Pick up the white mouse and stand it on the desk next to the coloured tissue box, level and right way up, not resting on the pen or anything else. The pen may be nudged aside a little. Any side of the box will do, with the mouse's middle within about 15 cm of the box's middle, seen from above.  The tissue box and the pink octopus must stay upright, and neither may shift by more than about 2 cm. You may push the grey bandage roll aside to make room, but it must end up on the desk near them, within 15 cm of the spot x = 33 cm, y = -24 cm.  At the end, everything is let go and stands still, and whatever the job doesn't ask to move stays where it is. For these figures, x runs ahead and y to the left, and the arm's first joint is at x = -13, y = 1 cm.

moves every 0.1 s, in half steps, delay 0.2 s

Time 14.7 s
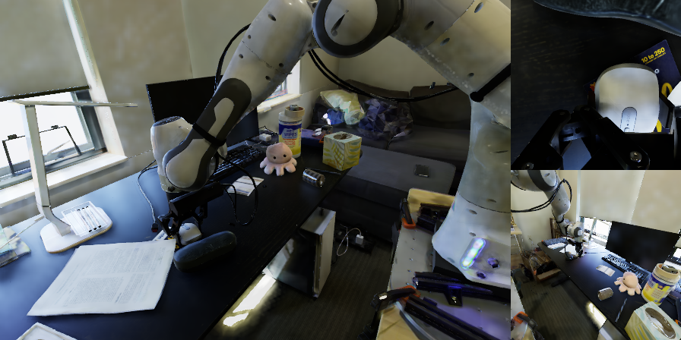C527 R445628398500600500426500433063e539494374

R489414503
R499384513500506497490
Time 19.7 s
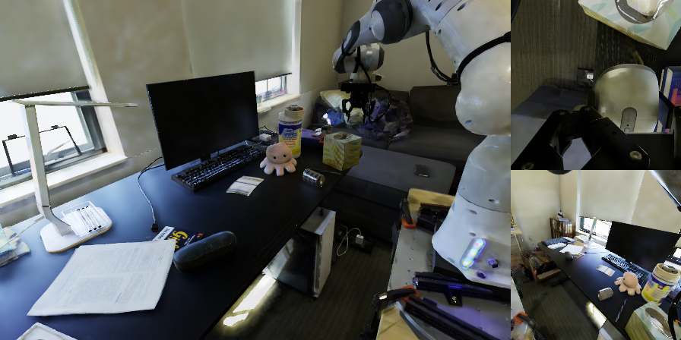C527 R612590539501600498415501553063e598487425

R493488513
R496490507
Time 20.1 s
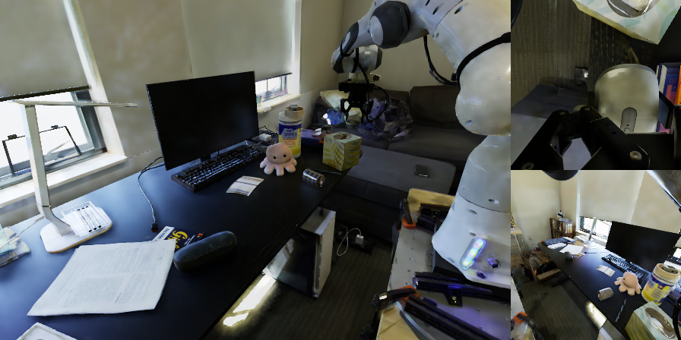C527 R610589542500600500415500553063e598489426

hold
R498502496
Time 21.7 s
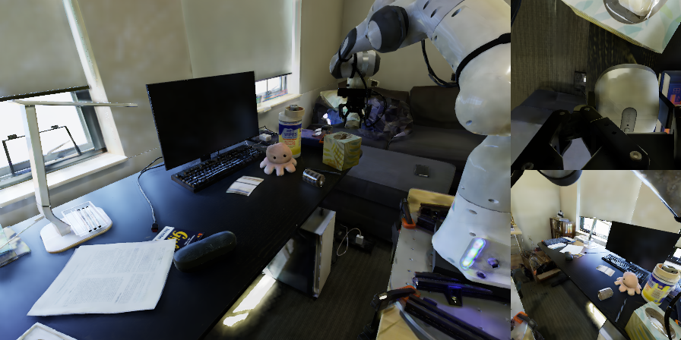C527 R609599540500600497415501553063e597493428

R505598524506498500490
R504592525506498500490
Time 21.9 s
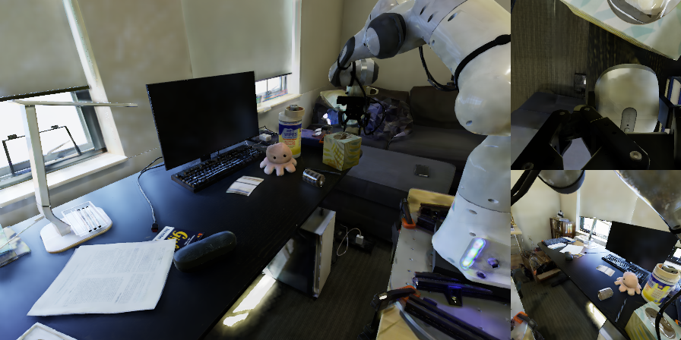C527 R609607539500600497415501553063e597497430

R504588528508498500490
R503576530508496500490
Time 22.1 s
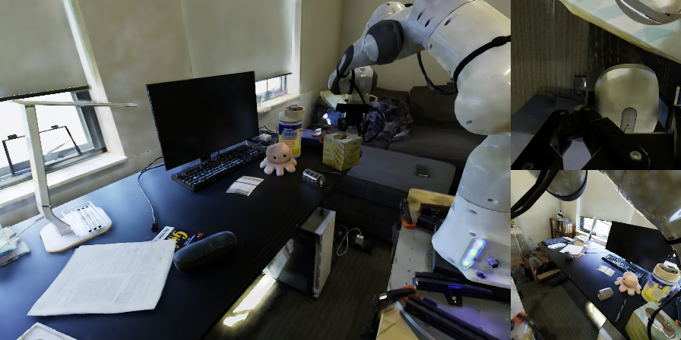C527 R609614539500600497415501553063e597501431

R504568528507496498490
R504552525506496500490
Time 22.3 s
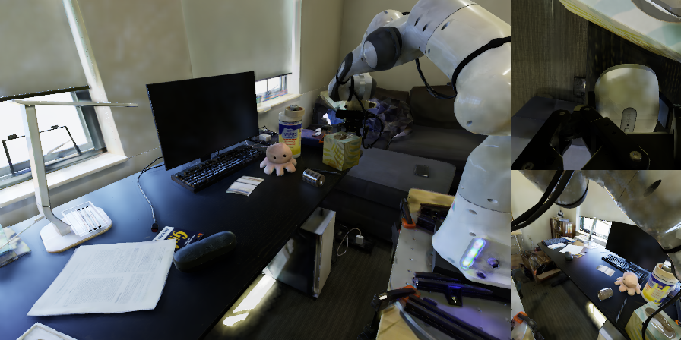C527 R609622539500600497416501553063e598505432

R502542524506496500490
R502530521507496501490
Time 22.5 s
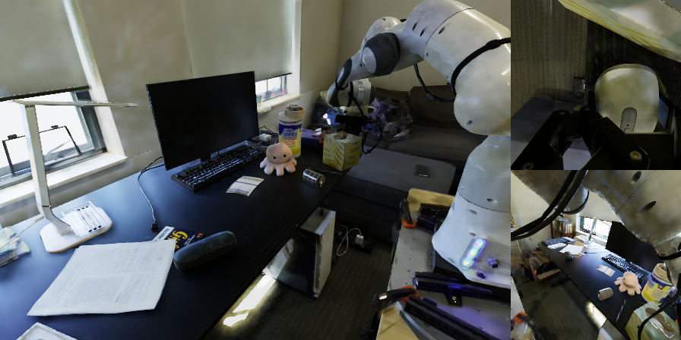C527 R609626539500600497415502553063e598508433

R504522517507496501490
R504512517507496501490
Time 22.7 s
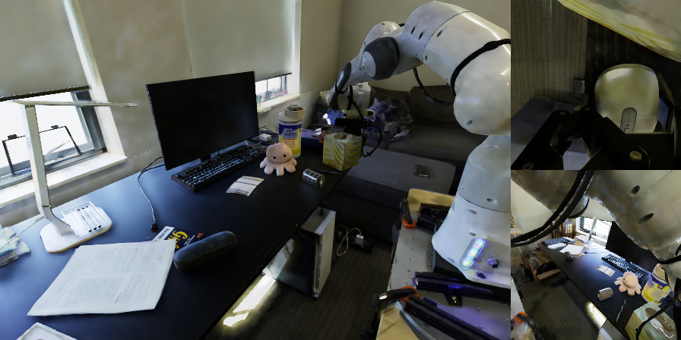C527 R609628539500600497415502553063e598509433

R504506517506496500490
R502506515506496500490
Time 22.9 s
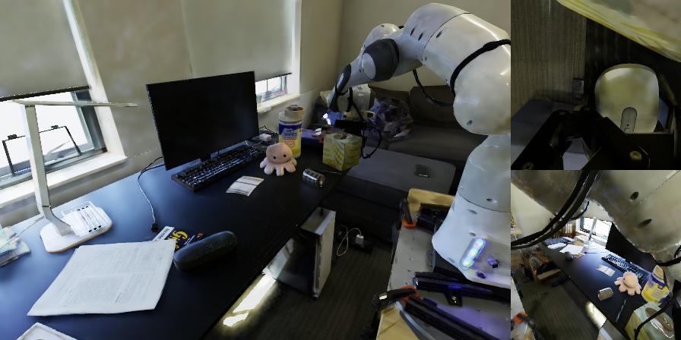C527 R609629539500600497416501554063e598510434

R502506515506496500490
R502506515506496500490
R502506515506496500490
R503506514506496500490
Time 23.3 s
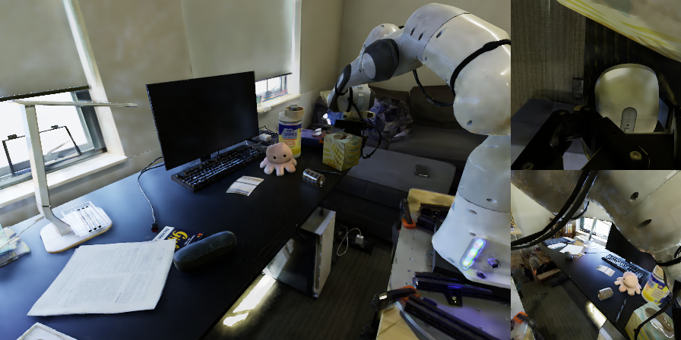C527 R609629539500600498416501554063e598510434

R502506510
R502504507
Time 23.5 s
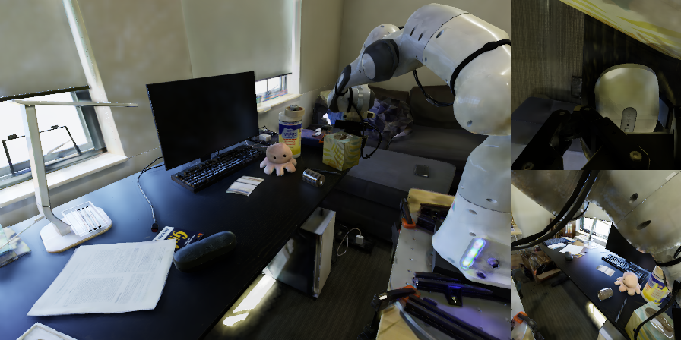C527 R609629540500600499415500553063e598510434

R502504504
R501504501
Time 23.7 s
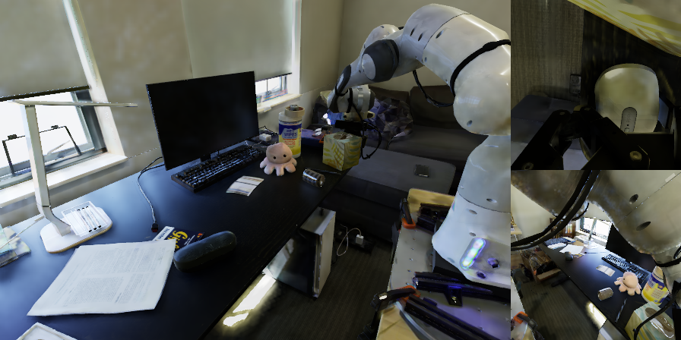C527 R609629541500600500415500552063e598510434

R501504501
R501504501
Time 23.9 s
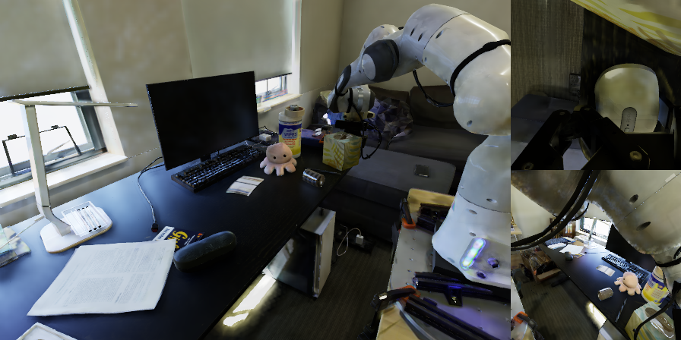C527 R609629541500600500415500552063e598510434

R501504501
R500504500
R500504500
R501504499
R501504499
R501504499
R501504499500500500525
R501504499500500500525
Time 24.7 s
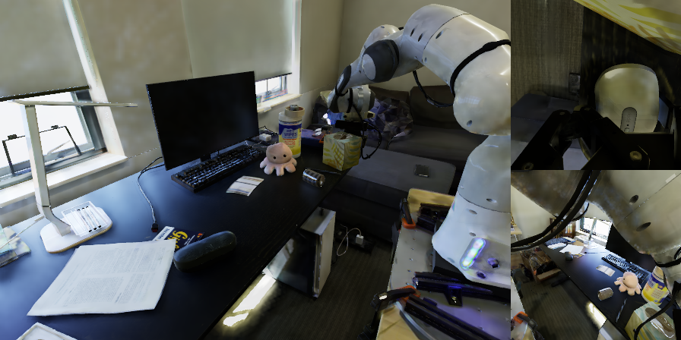C527 R609629541500600500415500552063e598510434

R501504499500500500525
R499500499499500499518
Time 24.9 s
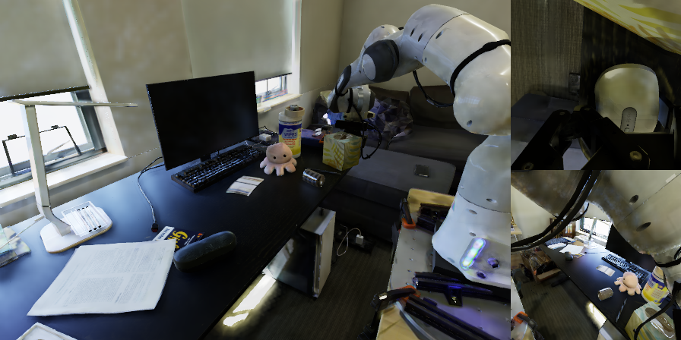C527 R610629541500600501415499552070e598511434

R497492500497500500509
R497484503
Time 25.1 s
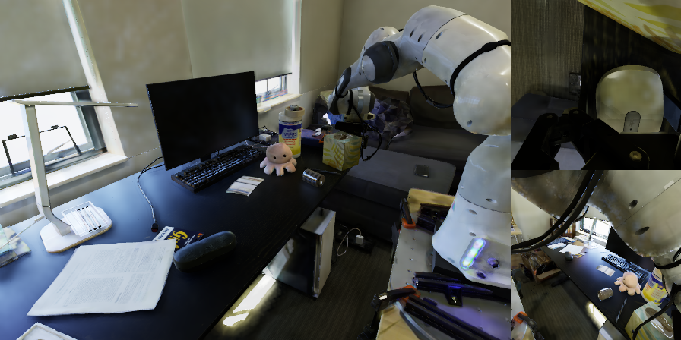C527 R610631541500600500415500552088e598511434

R497484500
R498488496
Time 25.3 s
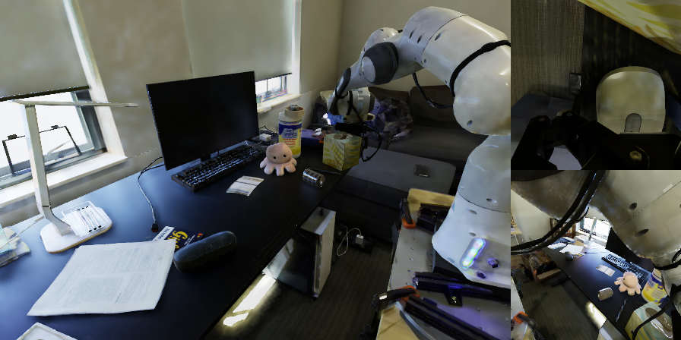C527 R610631542500600501414499552088e598512434

R500492492
R500494492
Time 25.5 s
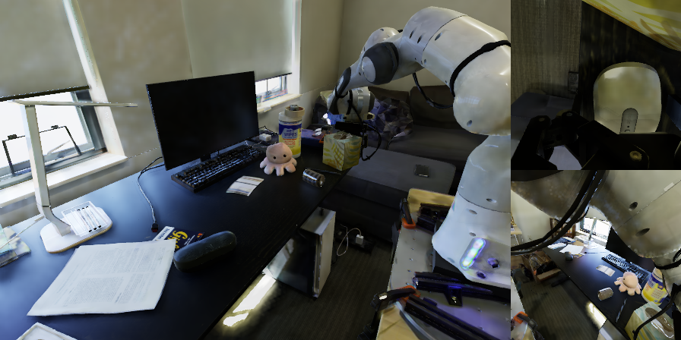C527 R609630542500600501414499552088e598512434

R501494493
R501494496
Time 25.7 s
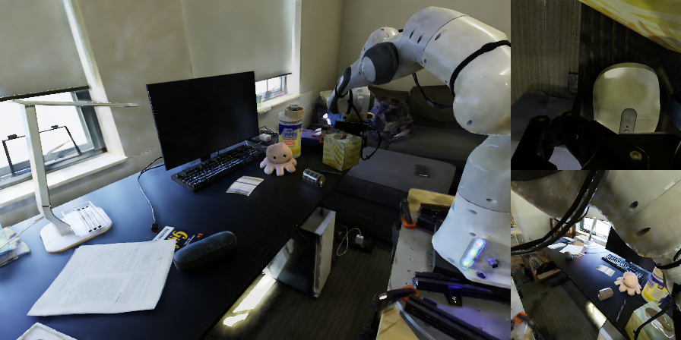C527 R609630542499600500414500552088e598512434

R503480497
R503466497
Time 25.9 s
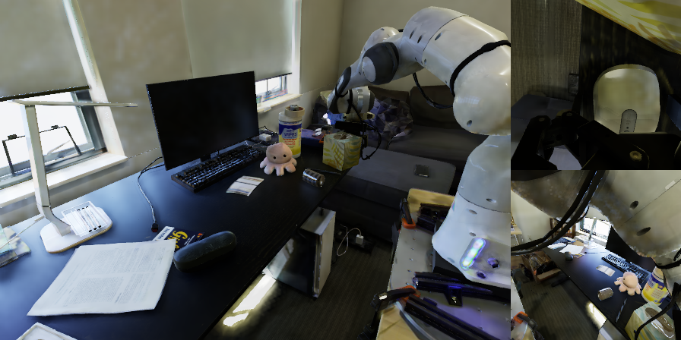C527 R609630541499600500414500552088e598512434

R503438497
R504416496
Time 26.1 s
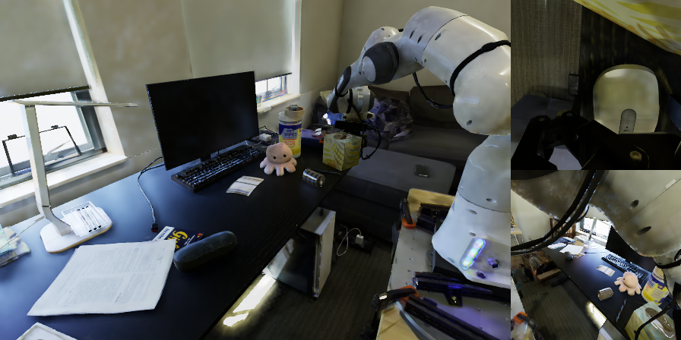C527 R609628542499600500414499552088e599510434

R504402490
R505396486
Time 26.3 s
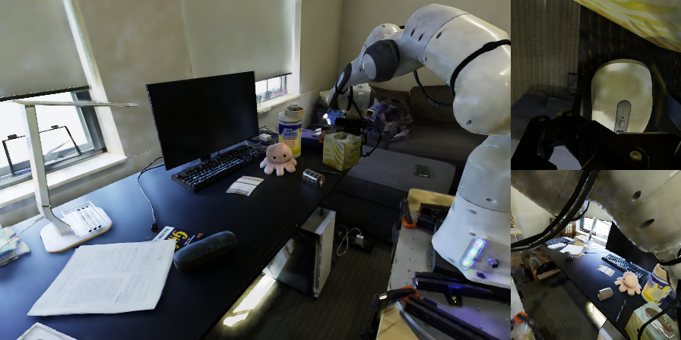C527 R609622543498600500415498552088e599508433

R503398479
R503400476
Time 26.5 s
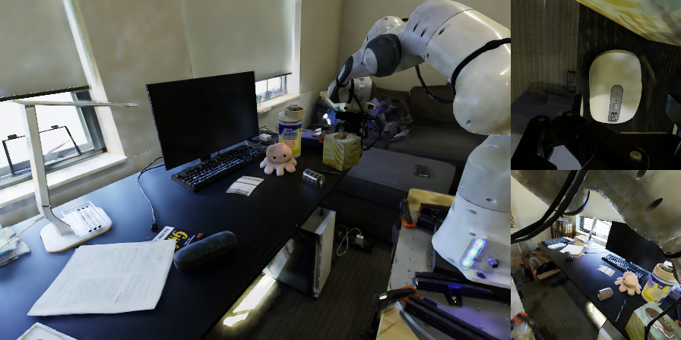C527 R609616544498600500414498552088e599504433

R502404474
R500406476
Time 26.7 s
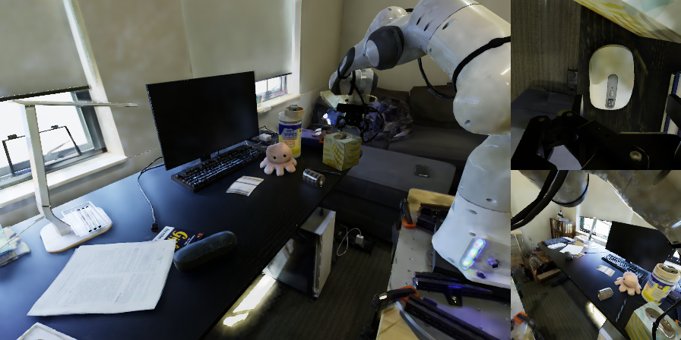C527 R609608544498600500414498552088e599500431

R500420476
R502436477
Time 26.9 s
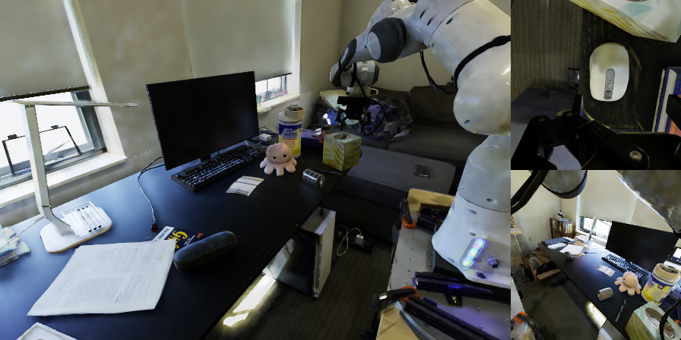C527 R609600544498600500414498551088e599496430

R502464477
R502486480
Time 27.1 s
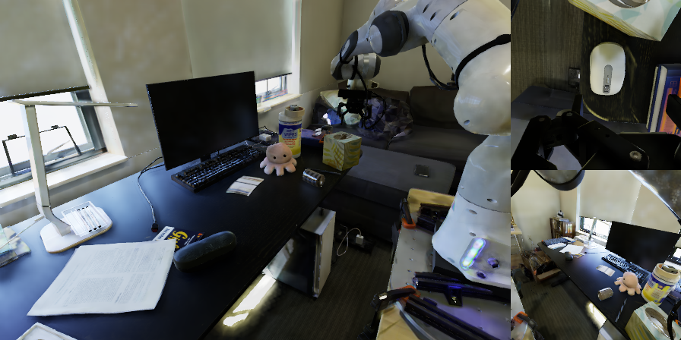C527 R609594544498600500414498551088e599493428

R503500481
R502506483
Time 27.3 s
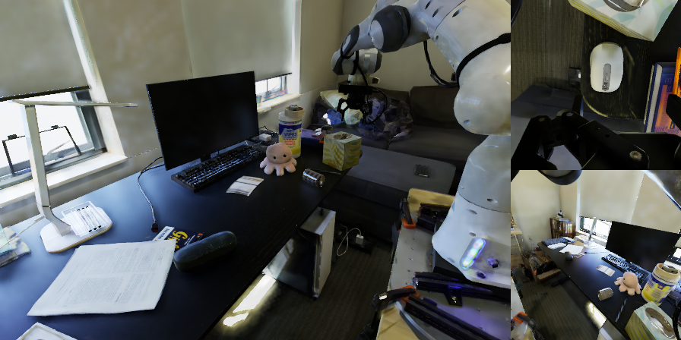C527 R609591543497600500414498551088e599491428

R501506484
R501504487
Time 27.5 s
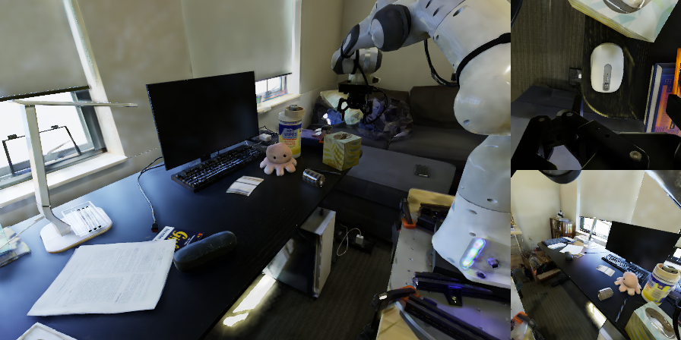C527 R609592543497600500414498551088e599491428

R500500489
R500498494
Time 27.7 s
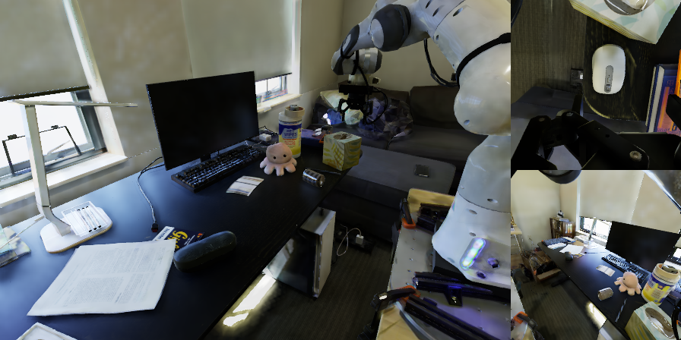C527 R610592542499600499414499552088e599491427

hold
R503498503
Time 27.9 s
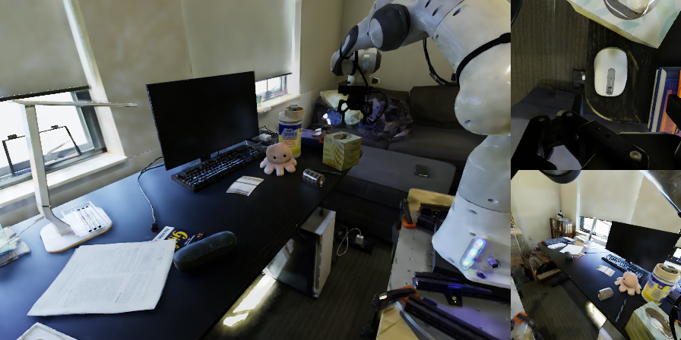C527 R609592541500600498415501552088e598490427

R503502506
R502502504
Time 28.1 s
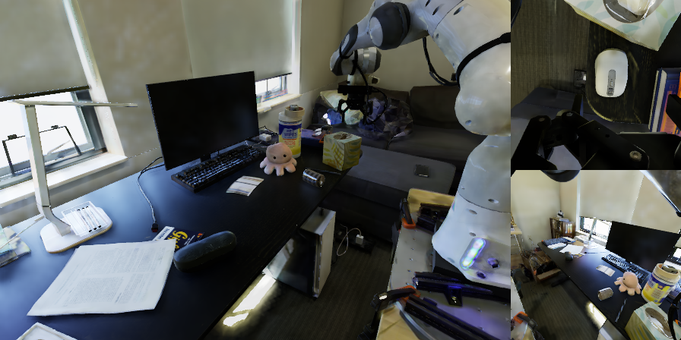C527 R609592541500600499415501552088e598489427

R502502504
R499502504
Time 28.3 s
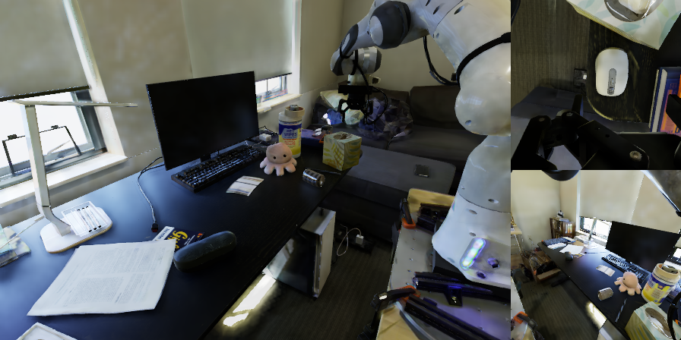C527 R610592541500600499415500552088e598489427

hold
hold
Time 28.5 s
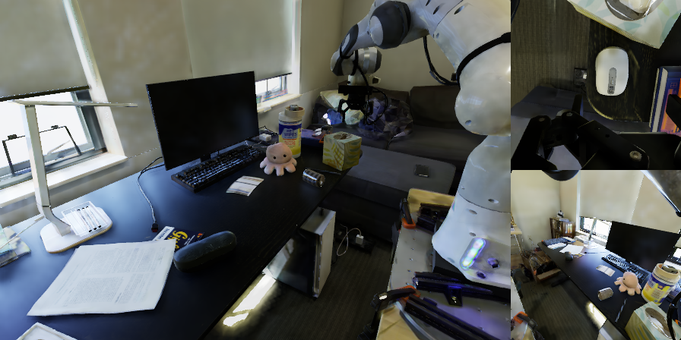C527 R610592541500600499415500552088e598489427

hold
hold
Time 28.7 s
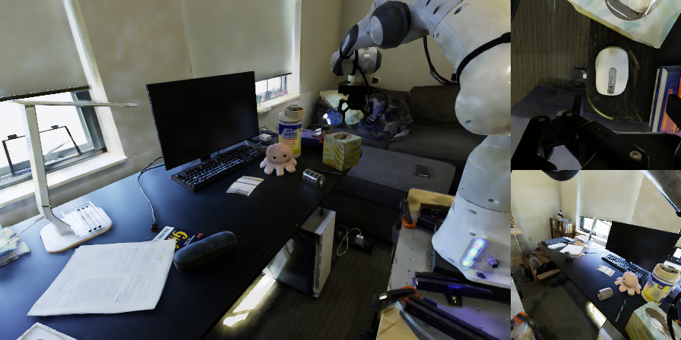C527 R610592541500600499415500552088e598489427

hold
hold
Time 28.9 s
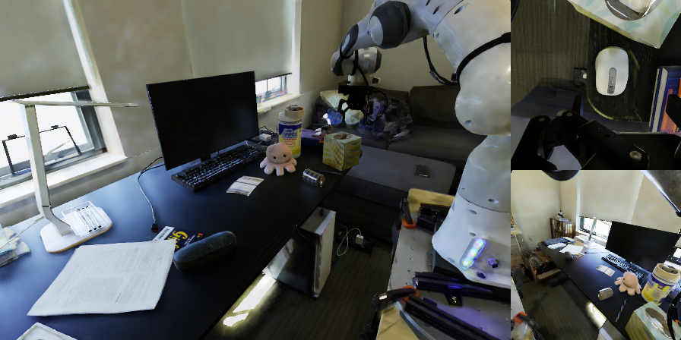C527 R610592541500600499415500552088e598489427

hold
hold
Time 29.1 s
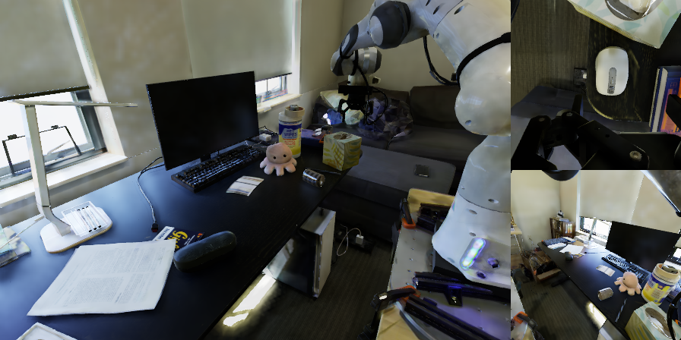C527 R610592541500600499415500552088e598489427

hold
hold
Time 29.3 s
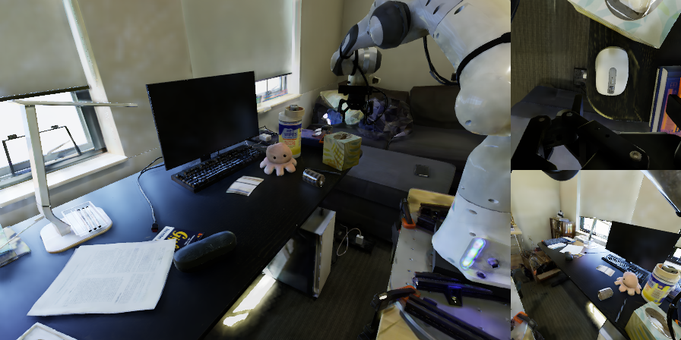C527 R610592541500600499415500552088e598489427

hold
hold
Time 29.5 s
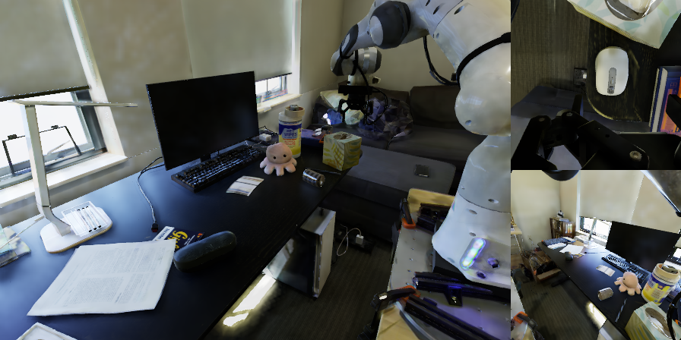C527 R610592541500600499415500552088e598489427

hold
hold
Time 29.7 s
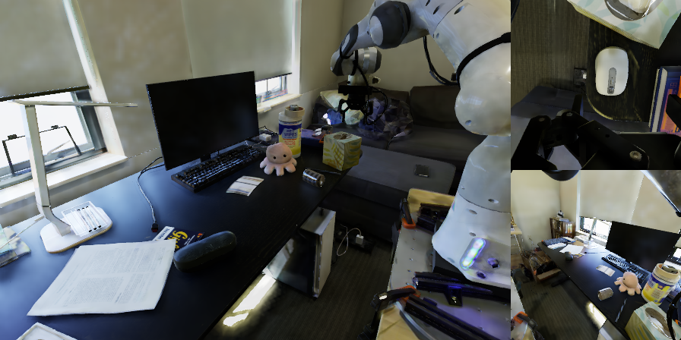C527 R610592541500600499415500552088e598489427

done
